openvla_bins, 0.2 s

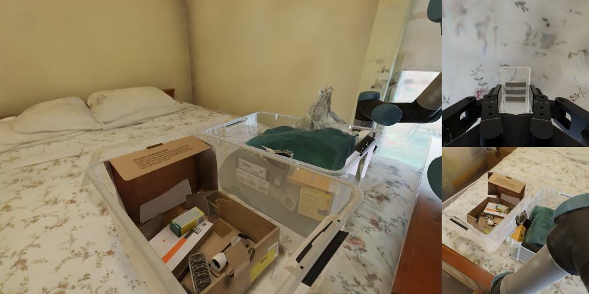R 627 53 991, 8 91 41, -84 -16 51, 36. Camera 453, -2 -91 -41

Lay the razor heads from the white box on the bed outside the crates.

129 131 129 128 128 128 1
